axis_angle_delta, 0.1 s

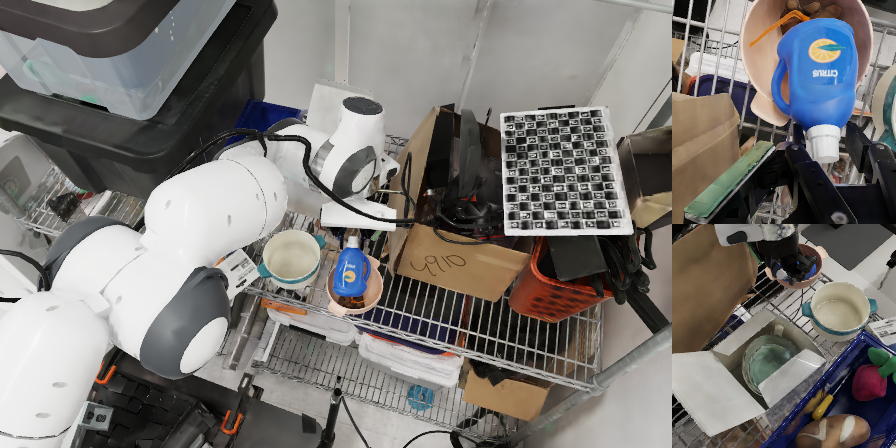R 698 -194 92, -19 -5 -98, -30 95 1, 38. Camera 158 -366 1038, 51 20 -84, 37 -93 1

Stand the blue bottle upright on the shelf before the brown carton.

position: 0.6 0.0 0.0; rotation: -0.03 -1.00 -0.01 1.4; gripper: 3.8
